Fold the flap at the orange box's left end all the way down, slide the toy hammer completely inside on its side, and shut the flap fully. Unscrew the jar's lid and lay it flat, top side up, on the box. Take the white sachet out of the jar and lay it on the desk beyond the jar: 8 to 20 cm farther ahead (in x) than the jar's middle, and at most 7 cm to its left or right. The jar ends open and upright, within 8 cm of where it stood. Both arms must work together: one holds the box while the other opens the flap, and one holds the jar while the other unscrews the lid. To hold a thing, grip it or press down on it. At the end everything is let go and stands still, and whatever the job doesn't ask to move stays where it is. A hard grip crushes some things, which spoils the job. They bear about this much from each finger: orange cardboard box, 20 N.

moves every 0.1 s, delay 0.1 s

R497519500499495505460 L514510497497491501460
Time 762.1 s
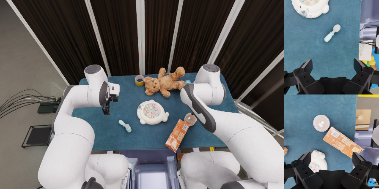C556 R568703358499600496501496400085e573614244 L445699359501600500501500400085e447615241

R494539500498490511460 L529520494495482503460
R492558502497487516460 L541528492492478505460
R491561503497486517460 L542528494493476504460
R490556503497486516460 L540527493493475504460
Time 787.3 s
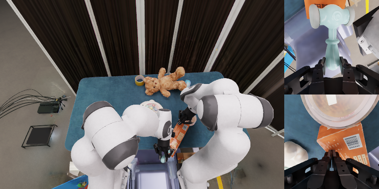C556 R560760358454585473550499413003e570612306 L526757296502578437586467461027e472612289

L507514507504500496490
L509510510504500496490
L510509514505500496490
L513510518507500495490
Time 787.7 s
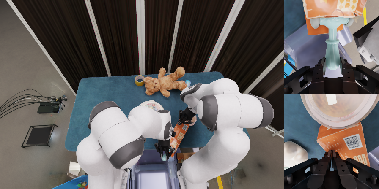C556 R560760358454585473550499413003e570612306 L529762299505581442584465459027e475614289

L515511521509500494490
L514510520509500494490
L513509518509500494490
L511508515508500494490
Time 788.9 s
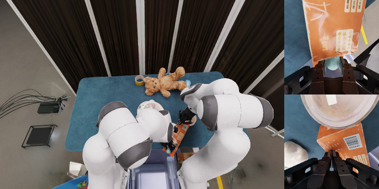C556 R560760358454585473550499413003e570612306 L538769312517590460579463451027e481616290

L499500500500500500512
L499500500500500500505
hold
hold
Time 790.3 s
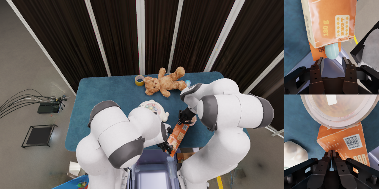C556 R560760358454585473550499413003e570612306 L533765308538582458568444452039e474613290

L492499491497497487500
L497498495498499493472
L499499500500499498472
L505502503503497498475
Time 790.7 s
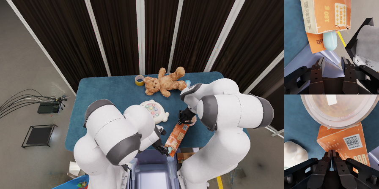C556 R560760358454585473550499413003e570612306 L530765305549576457562435456032e472613291

L509504503506494496484
L509507505508492495493
L509507505508492495500
L510506508509491494500
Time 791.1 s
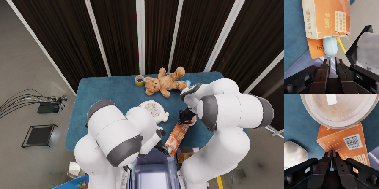C556 R560760358454585473550499413003e570612306 L533767307556576467562436455011e473613290

L509506509510490493500
L509507509510490494500
L509507509509490494500
L510506511508492494500
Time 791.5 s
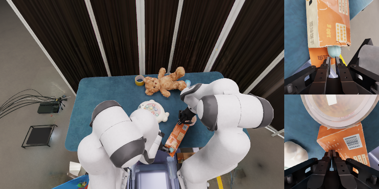C556 R560760358454585473550499413003e570612306 L537769312567573488562436456011e477615290

L510505512507493495500
L509504512505494496500
L508503510505495497500
L504503505503497499500
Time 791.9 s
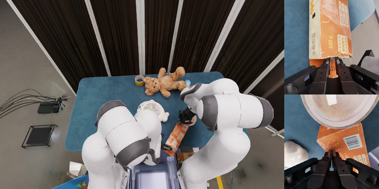C556 R560760358454585473550499413003e570612306 L541770316572569499562435455011e480616291

L501502502
hold
hold
hold
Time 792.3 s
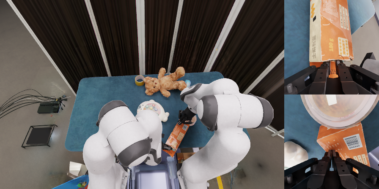C556 R560760358454585473550499413003e570612306 L541770317572569502562436455011e480616291

L494499491498501501492
L489497483497503502492
L496497479497503502494
L506498482
L513503492
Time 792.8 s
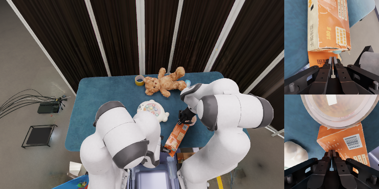C556 R560760358454585473550499413003e570612306 L540769310571571497562436456003e479616290

L511505500501499499500
L508504510502498499497
L507502510502498498497
L507501510502498499498
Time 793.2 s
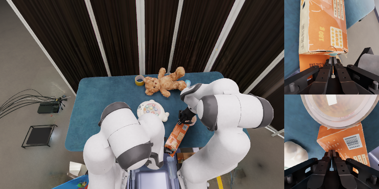C556 R560760358454585473550499413003e570612306 L544771311571570499562436456002e482617290

L507501511502498499499
L504501507
L501500502
hold
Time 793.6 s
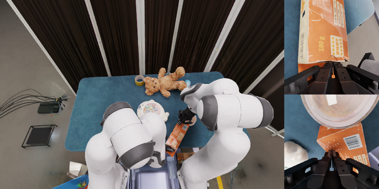C556 R560760358454585473550499413003e570612306 L546771314572569502563436456001e483618290

hold
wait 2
L488492491499502502499
L477485481497505504499
L469485483498509504499
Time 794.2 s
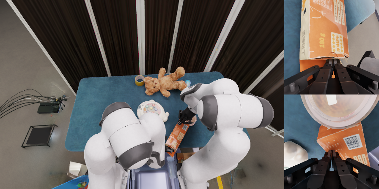C556 R560760358454585473550499413003e570612306 L542769310570572498563437454001e480616290

L469492492501512503499
L469501499502513503499
L471501498502513503499
L480504500501510502499
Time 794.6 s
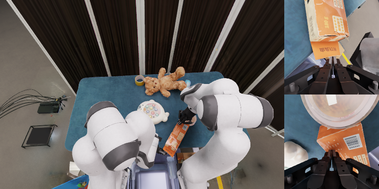C556 R560760358454585473550499413003e570612306 L530767307565575489558441443001e472612289

L486510503501507501499
L496516505500504500499
L501518506
L504510504
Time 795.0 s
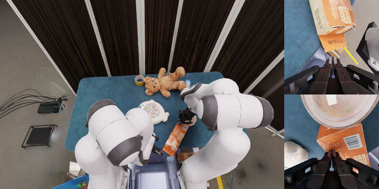C556 R560760358454585473550499413003e570612306 L525772308563576484553443438001e473613291

L502503501
hold
hold
hold
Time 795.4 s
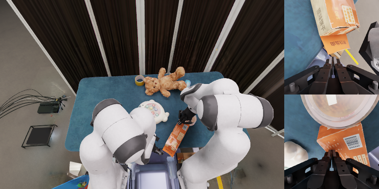C556 R560760358454585473550499413003e570612306 L526773309563576484553442438001e477615293

hold
L501502502
L503504504500499501499
L503501505
L503497504
L501495501
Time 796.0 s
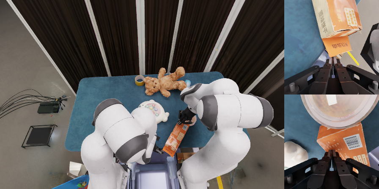C556 R560760358454585473550499413003e570612306 L527773310563576485554443438001e477615293

L501494501
L500494501
L500494500
L500493501
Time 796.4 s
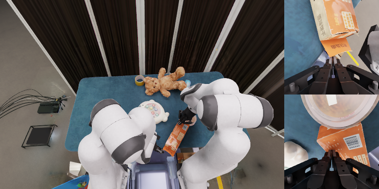C556 R560761358454585473550499413003e570612306 L528771311563576485554443438001e475614292

L501494501
L501495502
L501496502
L502495503
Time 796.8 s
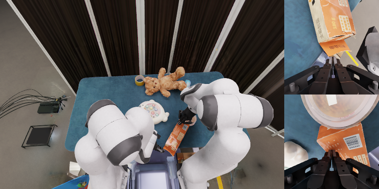C556 R560761358454585473550499413003e570612306 L528769311563576485554443438001e473613291

L502495504
L503496505
L502497505
L503497505
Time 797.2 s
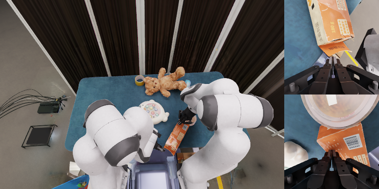C556 R560761358454585473550499413003e570612306 L529767313563576485554443438001e471613291

L503497505
L503497505
L503498505
L503498506
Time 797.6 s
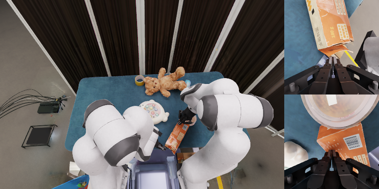C556 R560761358454585473550499413003e570612306 L530766315563576485554443438001e471612291

L503499506
L503499506
L503500505
L502501505
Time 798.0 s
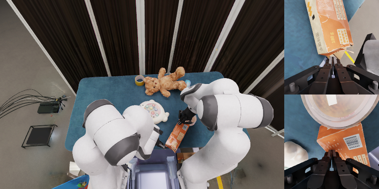C556 R560761358454585473550499413003e570612306 L532766317563576485554443438001e471613291

L501501504
L500501503
hold
hold
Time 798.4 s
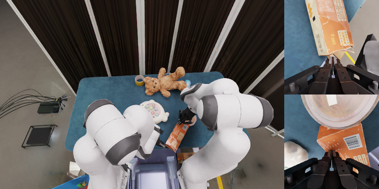C556 R560761358454585473550499413003e570612306 L532766318563576485554443438001e471613291

hold
hold
hold
hold
hold
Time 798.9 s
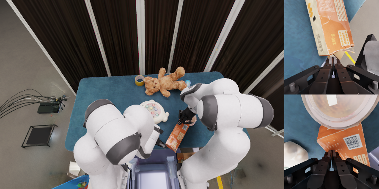C556 R560760358454585473550500413003e570612306 L532766318563576485554443438001e470612291

hold
L491485503
L481471506
R500493499 L480461517502504498499
R501485499500501499497 L485465523503507497499
R505475501499510497497 L507483533506514494540
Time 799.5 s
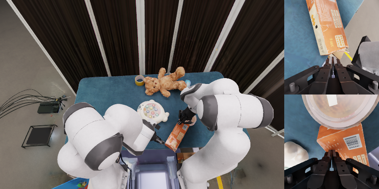C556 R560759359455585474549499413002e572611302 L526753325564575484550444434001e459609288

R509470502498518495498 L524493536510520490540
R511480501498518494500 L536502540512523489540
R508491501498515494500 L537504541513524489540
R507499502497515494540 L539502540513525488540
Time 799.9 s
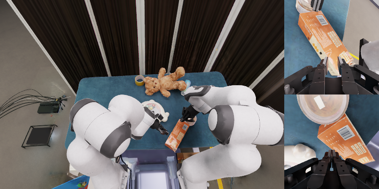C556 R564751360456588483525493403001e576608291 L539751342569569476516453413029e467613297

R508498502497516494540 L538504541512525488540
R510496503498520493540 L537507540512524488540
R511497503498523492540 L538507540512524488539
R512500503497525491540 L538508539512524488531
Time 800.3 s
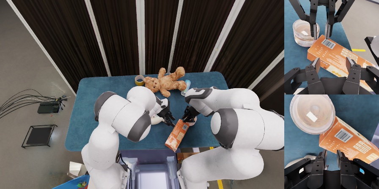C556 R568751362462592491494488401032e576608288 L554753360569562463476472407062e481625311

R513501503496527491540 L539509540512525488522
R514501504496527490540 L536510537511522489514
R513501503497526490535 L533509533510520490506
R512501504497524491525 L524505522507514493500
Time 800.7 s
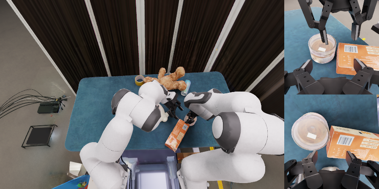C556 R574752363471596499458486410064e576608285 L567757375565559453447492416085e489638323

R512501503497524492516 L516502514504510496500
R513500504497523492507 L506500503502505498500
R512501504497522491500 L504499499
R511502503497521492500 L502499496
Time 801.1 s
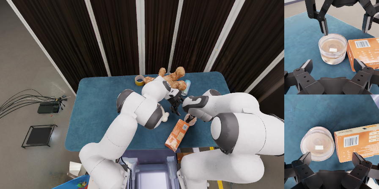C556 R579753365483599502428490431085e575607285 L572758381563559449437500423085e492647328

R511502503497520492500 L502499496
R512501503497520492500 L502499497
R511501504497519492500 L502499497
R508500504498514495500 L501499498
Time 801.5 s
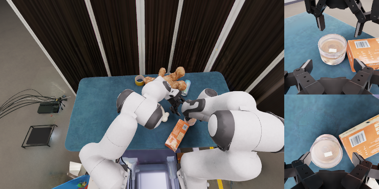C556 R584754366496600501408497460085e574608288 L572758380562559449436500423085e492647328

R506500502499510496500
R503499501499505498500
R501498500
hold
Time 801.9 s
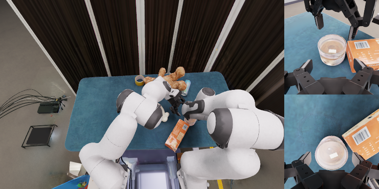C556 R585755367500600500405500468085e574608289 L572758380563559449436500423085e492646328

R501498501
hold
hold
hold
hold
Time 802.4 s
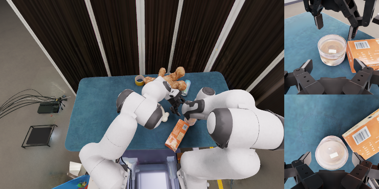C556 R586754367500600500405500468085e574608289 L572758380563559449436500423085e492646328

hold
R503508492
R506517483
R505522487
R502519497
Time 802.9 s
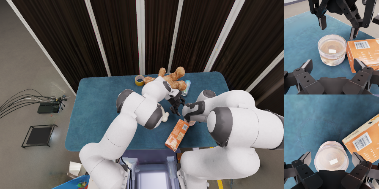C556 R587758363500600499405499468085e574608291 L572758380563559449436500423085e492646328

R498512508
R497509509
R497504506
R499502502
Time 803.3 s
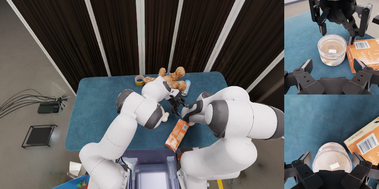C556 R587763364500600499405500468085e574609297 L572758380563559449437500423085e492646328

R499500501501500500460
R499500501501500500460
R499500500500500500460
R499501500500500500460
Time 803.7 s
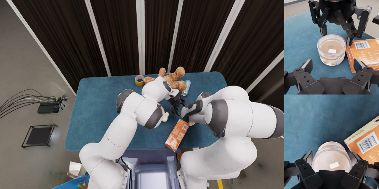C556 R587763364500600500405500468076e574610298 L572758380563559449437500423085e492647328

R502498504500500500460 L504500505
R505496509500500500460 L507499509
R509496515 L509499512
R512499518 L508500511
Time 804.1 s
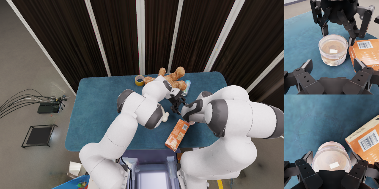C556 R588762367500600500405500468076e575610299 L574758382563559449437501422085e492648329

R509503513 L507500511
R505505508 L507500510
R502502503 L504500506
R501501502
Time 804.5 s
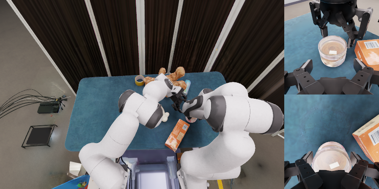C556 R590763371500600500405500468076e575611302 L577758387563559449437501422085e493651331

hold
hold
hold
hold
hold
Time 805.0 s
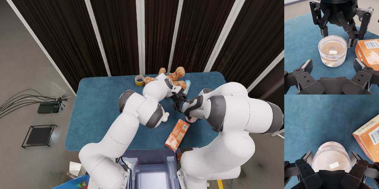C556 R590763371500600500405500468076e575611302 L577758387563559449437500423085e493653331

L507513494498500499500
L514526488497500497500
L517535486498499496500
L515532490499499497500
L512518493
